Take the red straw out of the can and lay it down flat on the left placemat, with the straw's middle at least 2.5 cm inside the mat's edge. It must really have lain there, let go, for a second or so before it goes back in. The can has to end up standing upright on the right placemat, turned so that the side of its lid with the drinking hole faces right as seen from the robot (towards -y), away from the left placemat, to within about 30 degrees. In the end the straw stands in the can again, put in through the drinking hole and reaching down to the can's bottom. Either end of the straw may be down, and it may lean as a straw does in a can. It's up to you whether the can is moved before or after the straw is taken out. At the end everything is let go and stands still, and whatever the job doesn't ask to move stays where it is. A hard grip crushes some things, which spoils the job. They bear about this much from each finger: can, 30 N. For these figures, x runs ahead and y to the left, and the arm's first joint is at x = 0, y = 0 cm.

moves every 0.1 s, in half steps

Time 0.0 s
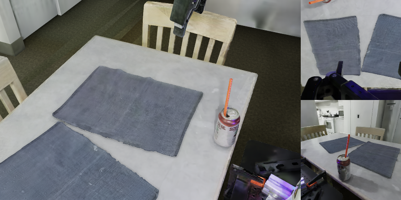C542 R518584396488598516451509413088e630534326

R505512505502510500460
R510522511506520499460
R518542519510538500463
R526556531516552500473
R533568536522562501482
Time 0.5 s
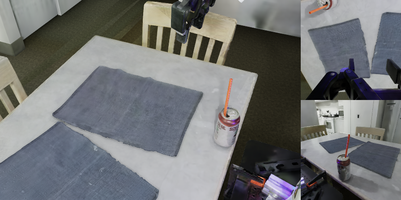C542 R520590397492598520437511423052e628534323

R538574540525568500492
R542574541526570502500
R544574541526570502500
R544572541528570503500
R544570541528572503500
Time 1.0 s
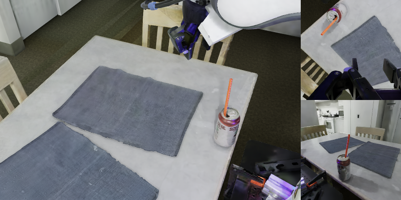C542 R526604403505595532411519458047e622534315

R541570543529572501500
R539570542527570500500
R537572544525570500500
R535574545525570500500
R534576547525570500500
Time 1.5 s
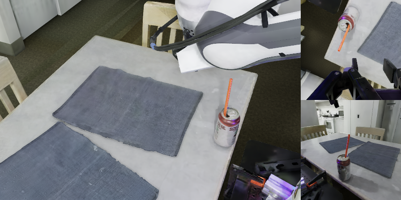C542 R534618408522589539403523504047e611532311

R532576547523570499500
R531576544522570501500
R529576544522570501500
R529576544522570501500
R527578543523570499500
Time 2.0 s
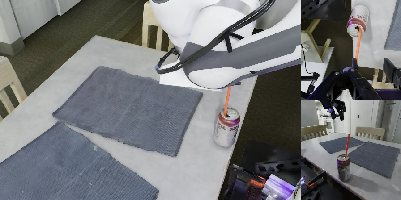C542 R541632414540584537415519549047e596528316

R523572542520566501500
R517570541518562500500
R508556537514550501500
R503544531512540501500
R496528524508528502500
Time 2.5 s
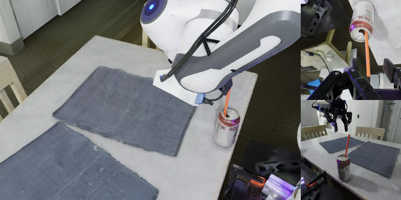C542 R546644419551581529436514576047e584524329

R493514519506518501500
R494504515504510499500
R495496511504506499500
R498494510
R498492510
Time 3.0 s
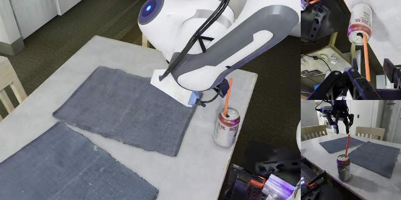C542 R545646420552581527440512579047e583524333

R500492510
R500494508
R501496504
hold
hold
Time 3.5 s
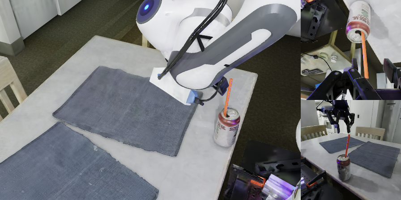C542 R545645421553580527441511580047e582524334

hold
hold
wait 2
R517524508500500498500
R529542517499500496500
R537556519
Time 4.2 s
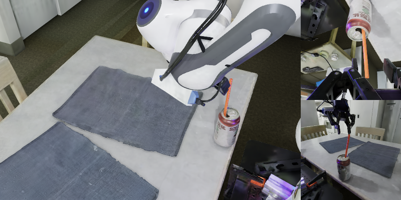C542 R548647423555579528442513580047e581524336

R533562516496500499482
R526560512497498503482
R519552508499498506485
R515544508501498506495
R511536505501498506500
